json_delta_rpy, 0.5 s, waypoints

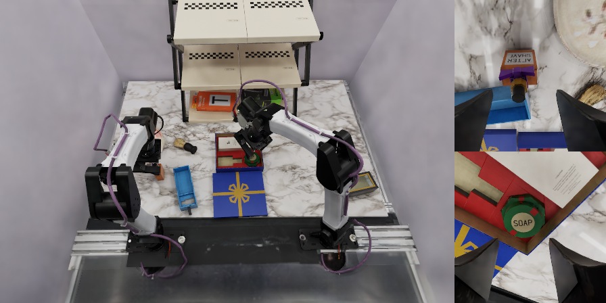R 317 -57 83, 19 17 -97, 61 -79 -2, 59. L 264 317 92, 1 25 -97, 99 10 3, 75. Camera -179 54 929, 51 -1 -86, -1 -100 0

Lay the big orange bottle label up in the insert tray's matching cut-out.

{"right": {"position": {"x": -1.3, "y": -1.1, "z": -6.4}, "rotation": {"roll": -0.9, "pitch": 0.5, "yaw": 0.2}, "grip": 0.71}, "left": {"position": {"x": -5.1, "y": 1.5, "z": -0.7}, "rotation": {"roll": 0.0, "pitch": 1.4, "yaw": 0.3}, "grip": 0.91}}
